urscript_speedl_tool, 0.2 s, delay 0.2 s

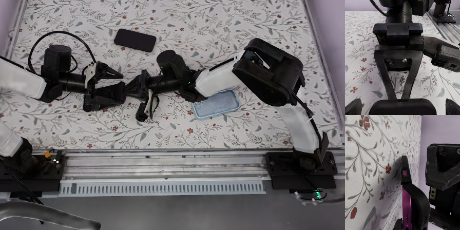R -133 742 420, -94 34 -3, -34 -94 0, 8. L -153 720 415, 96 29 0, 0 -1 -100, 94. Camera 798, 2 91 42, 100 -2 0

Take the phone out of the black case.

speedl(in_tool([-0.015, 0.079, -0.098, -0.03, -0.17, 0.06]), a=5) # right
rq_move(255) # right
speedl(in_tool([0.077, 0.005, -0.073, -0.04, -0.05, -0.05]), a=5) # left
rq_move(1) # left
